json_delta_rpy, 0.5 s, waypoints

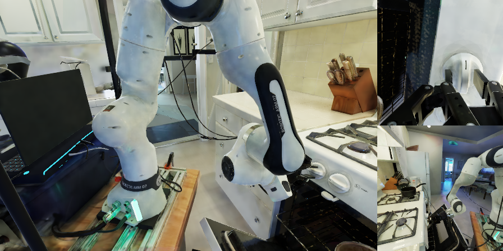R 551 169 -61, 81 51 -30, 16 30 94, 30. Camera 294 -442 350, -25 89 -38, 97 25 -6

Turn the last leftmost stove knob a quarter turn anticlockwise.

{"arm": {"position": {"x": -1.9, "y": -2.1, "z": 3.0}, "rotation": {"roll": 0.1, "pitch": -0.6, "yaw": 0.0}, "grip": 0.35}}
